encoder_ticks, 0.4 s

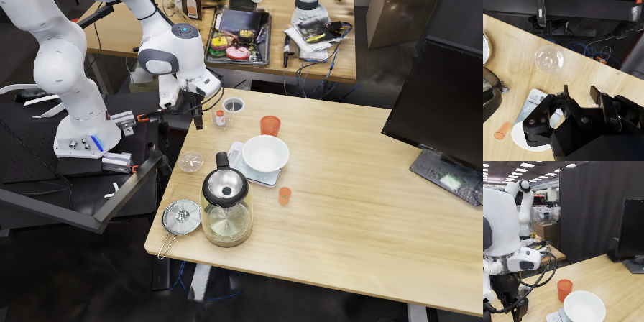R joints 0 -8 -6 -166 3 159 -11, 349 -34 127, 1 0 -100, -4 100 0, 51. Camera 382 -863 974, 8 60 -79, 99 -13 1
2051,1959,1984,163,2078,3854,1927,51

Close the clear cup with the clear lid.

2005,2088,1921,139,2224,3992,1677,51
